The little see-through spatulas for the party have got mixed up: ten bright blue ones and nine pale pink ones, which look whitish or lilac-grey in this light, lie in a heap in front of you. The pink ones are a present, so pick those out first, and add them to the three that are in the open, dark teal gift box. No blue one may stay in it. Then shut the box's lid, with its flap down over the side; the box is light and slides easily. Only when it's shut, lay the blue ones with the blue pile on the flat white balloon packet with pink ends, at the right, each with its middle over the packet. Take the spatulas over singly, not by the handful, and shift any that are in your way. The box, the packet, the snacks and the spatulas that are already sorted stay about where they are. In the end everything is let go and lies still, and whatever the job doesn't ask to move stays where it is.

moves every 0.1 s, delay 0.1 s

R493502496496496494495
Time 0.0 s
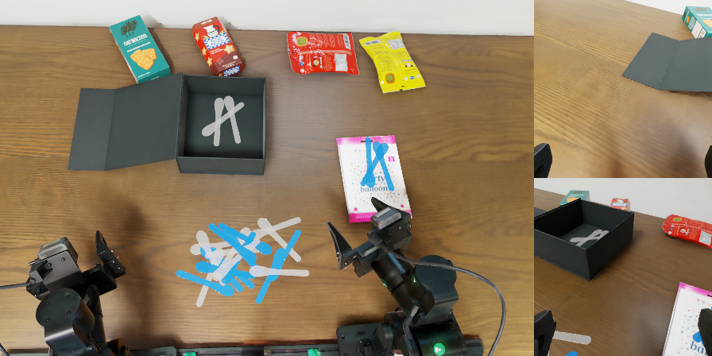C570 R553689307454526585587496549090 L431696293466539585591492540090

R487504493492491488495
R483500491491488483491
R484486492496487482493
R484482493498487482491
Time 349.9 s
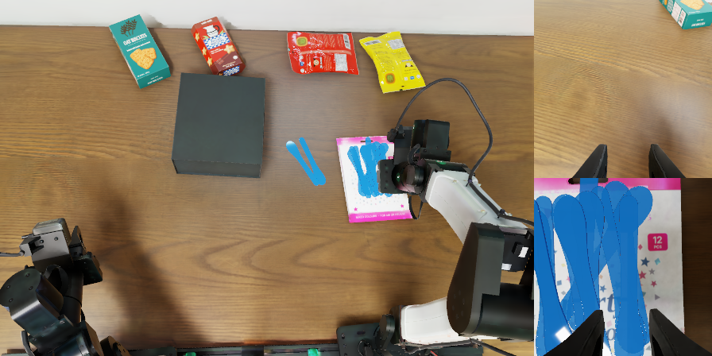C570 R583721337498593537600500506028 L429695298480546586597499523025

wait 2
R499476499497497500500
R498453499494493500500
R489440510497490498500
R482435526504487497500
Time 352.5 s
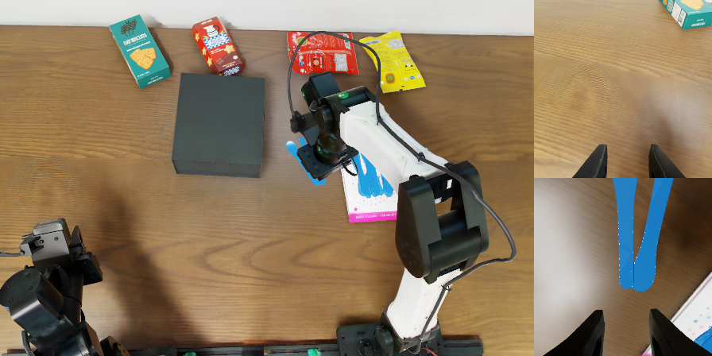C570 R544716335498600497586503552028 L429695298480546586597499523025

R499501497
R498498499502499498500
R498496500502499498500
R498496500502499498500
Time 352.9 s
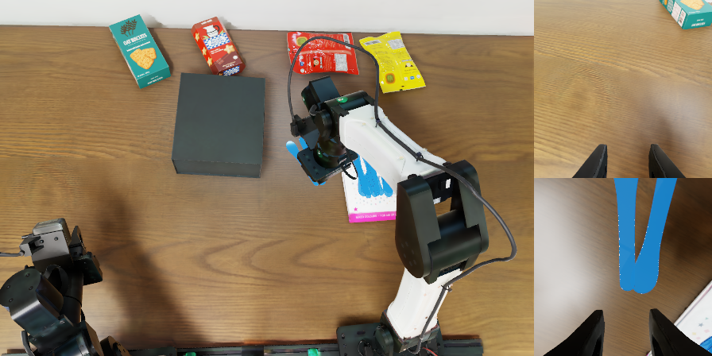C570 R544718335499600496586503552028 L429695298480546586597499523025

R498496500502500498500
R498496500502500498500
R499496500
R500496500
R501496501
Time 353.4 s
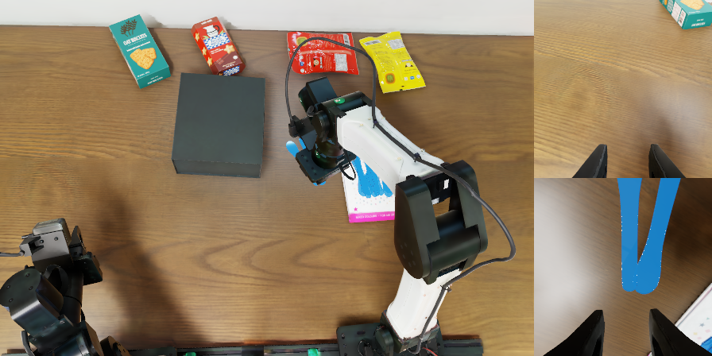C570 R544718334500600497585502552028 L429695298480546586597499523025

R500496500
R500496500
R499496500
R499497500
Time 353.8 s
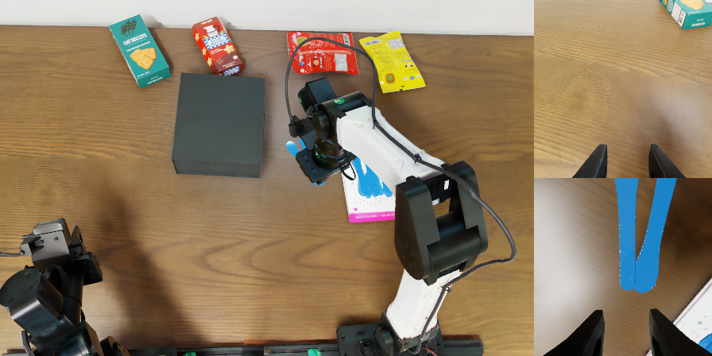C570 R544717335501600498586501552028 L429695298480546586597499523025

hold
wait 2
R500512501
R500525502500498500500
R500532500
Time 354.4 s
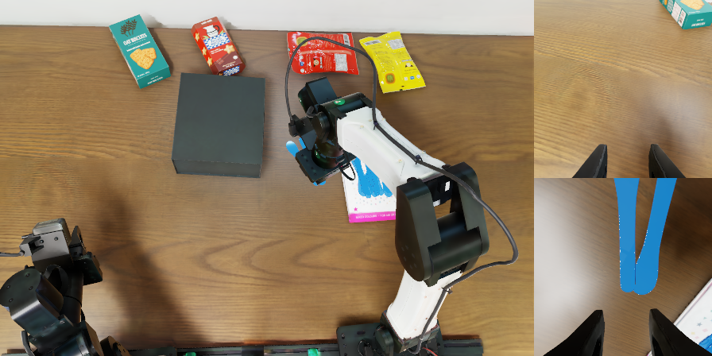C570 R544718335500600500586500552028 L429695298480546586597499523025

R502536497497499499500
R502534495495499498500
R503529494495499498500
R502521496496499498500
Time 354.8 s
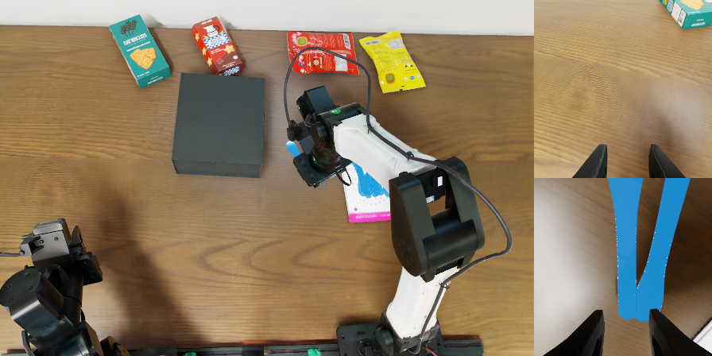C570 R543725336499600501586500552028 L429695298480546586597499523025

R502516496496499498500
R502515496496499498500
R502515497497499499500
R501515497497499499500
